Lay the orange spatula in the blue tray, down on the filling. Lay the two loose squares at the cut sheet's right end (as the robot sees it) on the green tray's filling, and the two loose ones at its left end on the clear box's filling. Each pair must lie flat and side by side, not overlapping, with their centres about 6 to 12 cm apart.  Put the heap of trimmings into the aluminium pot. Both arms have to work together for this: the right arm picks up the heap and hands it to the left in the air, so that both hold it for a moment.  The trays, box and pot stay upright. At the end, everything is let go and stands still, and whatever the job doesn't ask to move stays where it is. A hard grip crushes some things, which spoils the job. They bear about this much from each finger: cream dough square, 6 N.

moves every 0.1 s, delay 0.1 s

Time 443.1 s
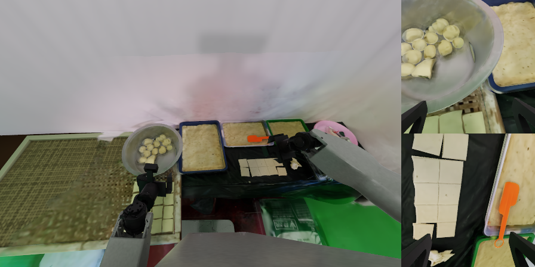C556 R594654328493596527479472594079e663597226 L460651296507562579600499492089e457631146 E500556

R506504525496504500492
R510506533496505500492
R506504524497503500492
R514508534495506499492
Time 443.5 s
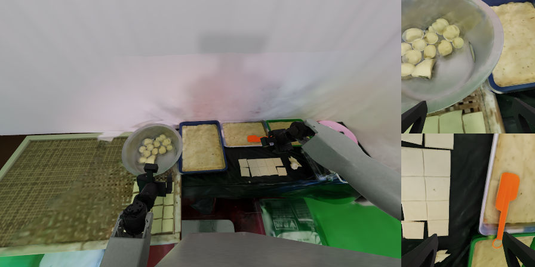C556 R598658338495598520485479597066e657604235 L460651296507562579600499492089e457631146 E500556

R514511542492507499492
R518514554491508498492
R516512557491508499492
R514512550491508499492e470502551
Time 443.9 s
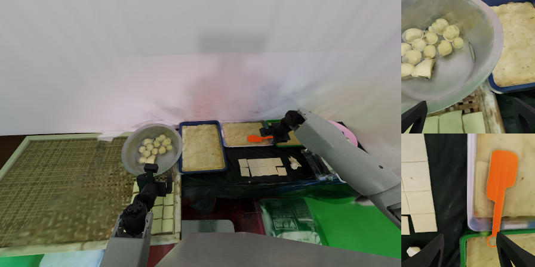C556 R605664352499600509493491599053e648608247 L460651296507562579600499492089e457631146 E500556

R512513543492508499492e473498546
R508514530495505500492e480498532
R505513520499502500492
R499513509500500500492
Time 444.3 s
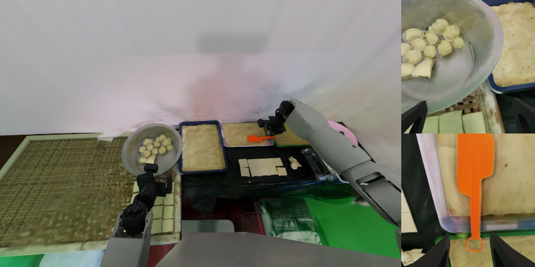C556 R609670366500600500501500600040e639609262 L460651296507562579600499492089e457631146 E500556

R500517501499500500493
R500511500
R499504500
Re502496501
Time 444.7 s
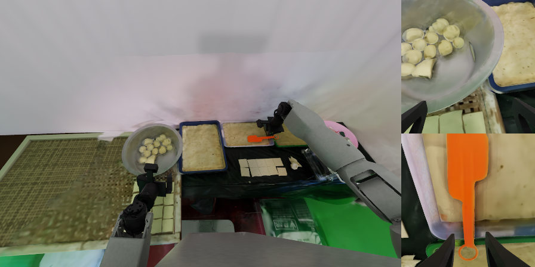C556 R609674368500600500501500600032e637610263 L460651296507562579600499492089e457631146 E500556

hold
hold
R501497502
R501498501
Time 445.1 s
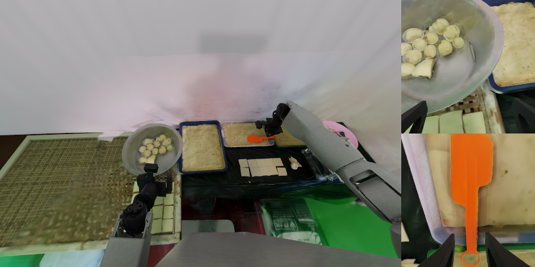C556 R608676367500600499500501600032e637610263 L460651296507562579600499492089e457631146 E500556

hold
hold
hold
hold
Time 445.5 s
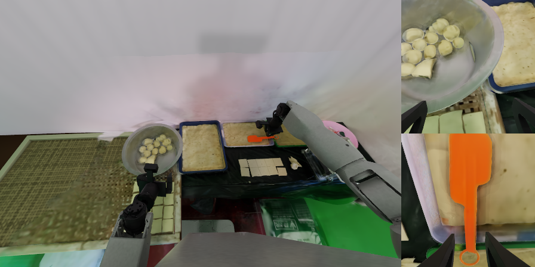C556 R608675367500600499500501600032e637610263 L460651296507562579600499492089e457631146 E500556

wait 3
R500505500
R501511501500501500500
R501518501
R499521500500501500500
R496520499
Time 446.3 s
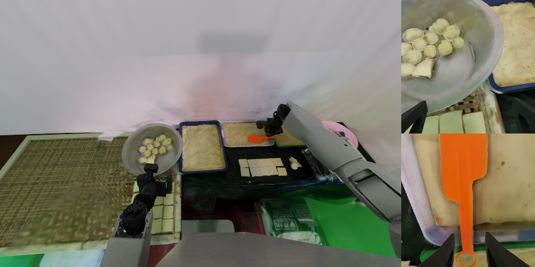C556 R611679369501600501502499600032e636611264 L460651296507562579600499492089e457631146 E500556

R497518498
R498516497
R498515498
R498509498499500500495
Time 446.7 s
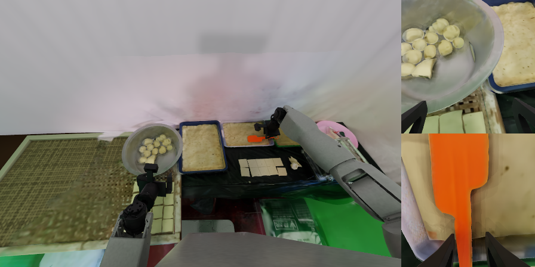C556 R610685369500600501503499600032e634613264 L460651296507562579600499492089e457631146 E500556

R498505498500500501495
R498505498500499500492
R499505498500499500492
R499505497500500500492
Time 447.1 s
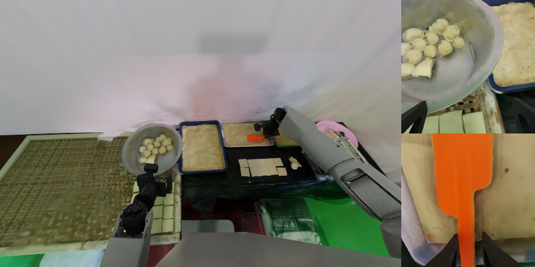C556 R610685369500600501503499600023e633613264 L460651296507562579600499492089e457631146 E500556

R499505498500500500492
R499505498500500500492
R499505497500500499494
R500504497500500499495
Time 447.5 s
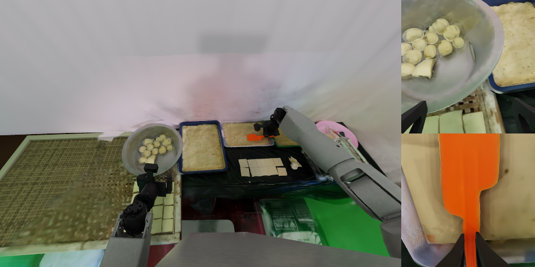C556 R610685369499600501503499600012e633613264 L460651296507562579600499492089e457631146 E500556

R500504498500499500495
R500504498500499500495
R500504497
R500504497
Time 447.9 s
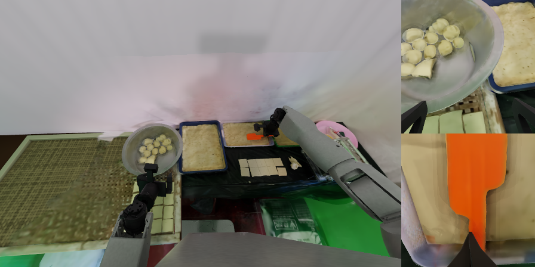C556 R609686369499600501502499600000e633613264 L460651296507562579600499492089e457631146 E500556

R500503498
R500496498499500499506
R500489497
R500474497
R499461499
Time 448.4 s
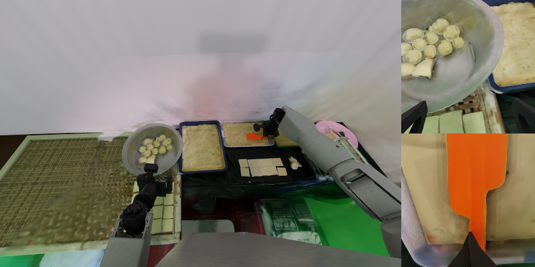C556 R609685368501600500502500600000e634613264 L460651296507562579600499492089e457631146 E500556

R502461503
R503467505e514483503
R500479504e509487503
R500486503
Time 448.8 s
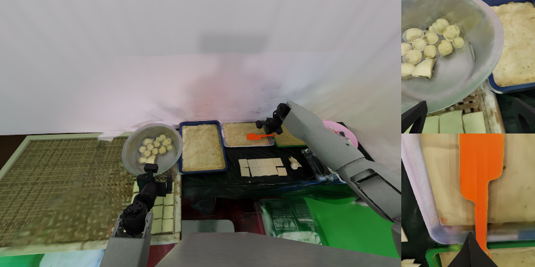C556 R609676367501600500502500600000e637609264 L460651296507562579600499492089e457631146 E500556

R500490503
R499493501
R499493501
R498493501
R498495501
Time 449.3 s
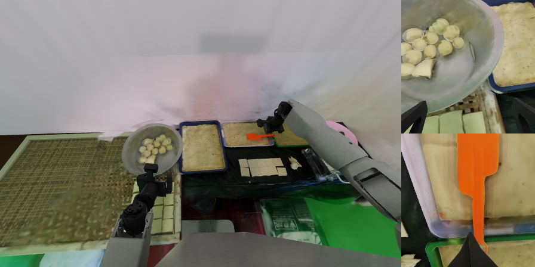C556 R610674368501600500502500600000e639608264 L460651296507562579600499492089e457631146 E500556

R499496501
R500497500
R500498500
hold
hold
R500498501
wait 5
R499502504500500500534
R497506508500500500534
R496508511500500501523
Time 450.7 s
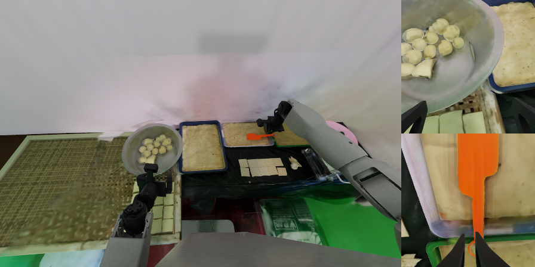C556 R610674369501600500503500600020e638608265 L460651296507562579600499492089e457631146 E500556

R494508510500499501505
R496505506
R498502503
hold
